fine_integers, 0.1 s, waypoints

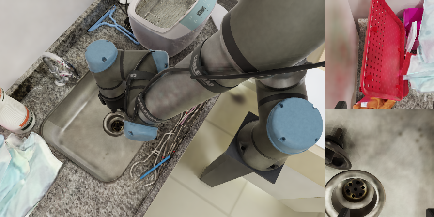R 418 -166 72, -14 7 -99, -99 -8 13, 80. L 372 364 538, 50 0 -87, 0 -100 0, 88. Camera 157 4 874, 20 -30 -93, -83 -55 0
41767,-16579,7157,22711,-20955,-2306,8011,37245,36449,53837,30337,82,8126,8759

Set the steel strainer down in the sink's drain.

41398,-17717,8441,20668,-22853,204,7999,37246,36449,53839,30337,82,8127,8760
